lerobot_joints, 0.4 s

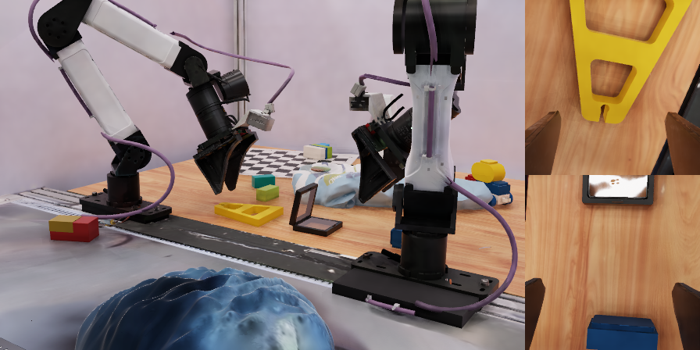R joints 18 63 37 -50 -46 -70, 146 -157 95, -8 73 -68, 100 8 -3, 86. L joints -36 61 32 -38 23 30, 126 149 59, 3 -52 -85, -94 -30 14, 72. Camera -823 -605 365, 80 56 -23, 58 -82 0
{"right_j1.pos": 18.4, "right_j2.pos": 63.3, "right_j3.pos": 37.1, "right_j4.pos": -50.0, "right_j5.pos": -46.4, "right_j6.pos": -70.1, "right_grip.pos": 99, "left_j1.pos": -35.7, "left_j2.pos": 61.0, "left_j3.pos": 31.6, "left_j4.pos": -38.4, "left_j5.pos": 23.5, "left_j6.pos": 29.6, "left_grip.pos": 83}

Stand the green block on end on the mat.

{"right_j1.pos": 32.4, "right_j2.pos": 64.2, "right_j3.pos": 28.9, "right_j4.pos": -19.4, "right_j5.pos": -47.3, "right_j6.pos": -46.0, "right_grip.pos": 100, "left_j1.pos": -34.7, "left_j2.pos": 70.9, "left_j3.pos": 43.8, "left_j4.pos": -41.8, "left_j5.pos": 16.1, "left_j6.pos": 16.1, "left_grip.pos": 78}
